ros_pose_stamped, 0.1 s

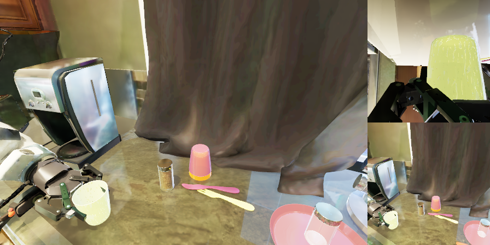R 233 45 57, 15 -89 -43, 98 18 -1, 71. Camera 84 -297 405, 79 45 -42, 48 -87 -3
pose: {position: {x: 0.2332, y: 0.0446, z: 0.0568}, orientation: {x: 0.540, y: 0.650, z: -0.347, w: 0.406}}
gripper: {position: 0.0709}

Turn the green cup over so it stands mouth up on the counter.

pose: {position: {x: 0.2353, y: 0.0436, z: 0.0546}, orientation: {x: 0.541, y: 0.649, z: -0.345, w: 0.409}}
gripper: {position: 0.0308}
